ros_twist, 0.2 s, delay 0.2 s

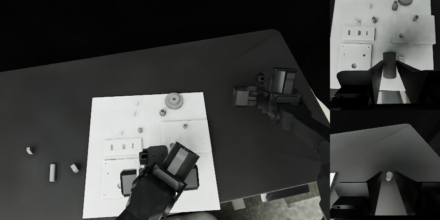R 503 -379 50, 68 -18 -71, -25 -97 0, 30. L 307 -11 72, 42 -4 -91, -12 -99 -1, 28. Camera 154 7 758, 44 -10 -89, -21 -98 0

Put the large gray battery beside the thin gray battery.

right_twist: {linear: {x: -0.074, y: 0.220, z: -0.006}, angular: {x: 0.00, y: 0.02, z: 0.44}}
right_gripper: {position: 0.030}
left_twist: {linear: {x: 0.059, y: 0.275, z: 0.001}, angular: {x: -0.01, y: -0.02, z: 0.20}}
left_gripper: {position: 0.022}
